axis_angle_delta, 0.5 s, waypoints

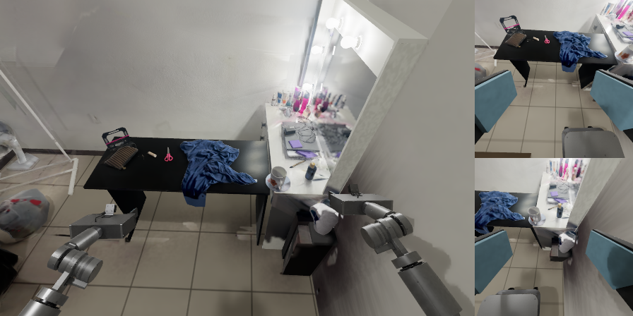R 543 -396 415, 75 0 -66, 1 -100 0, 82. L 495 392 379, 77 -1 -63, 0 -100 2, 82. Base. Camera 78 -1 1092, 69 -2 -72, -1 -100 1

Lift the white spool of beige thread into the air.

base: 1.6 0.2 0.0
